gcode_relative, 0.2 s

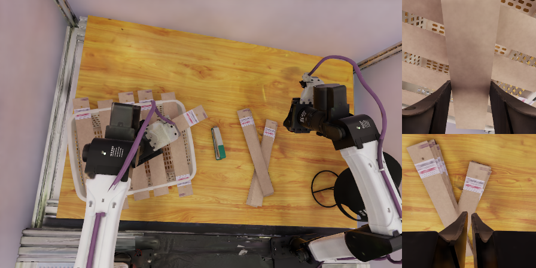R 431 -222 158, 39 -1 -92, 1 -100 1, 4. L 349 264 163, 17 -19 -97, -88 -47 -7, 43. Camera 302 198 827, 13 -19 -97, -2 -98 19

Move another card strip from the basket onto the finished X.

T1 G91 G1 X0.0 Y0.0 Z0.0 A0.0 B0.0 C0.0 S4.3
T2 G91 G1 X-17.1 Y-16.5 Z0.4 A0.1 B-0.1 C3.6 S0.5
